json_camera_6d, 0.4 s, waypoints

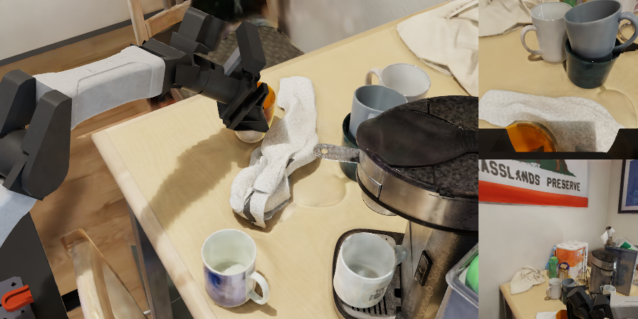R 36 -70 1045, 83 25 50, 14 77 -62, 38. Camera 805, 0 -67 -74
{"arm": {"position": [0.036, -0.070, 1.045], "rotation": [0.545, -0.586, -0.600, 0.144, 0.770, -0.621], "gripper": 0.038}}

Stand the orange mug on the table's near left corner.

{"arm": {"position": [0.043, -0.077, 1.049], "rotation": [0.538, -0.579, -0.612, 0.155, 0.782, -0.604], "gripper": 0.014}}
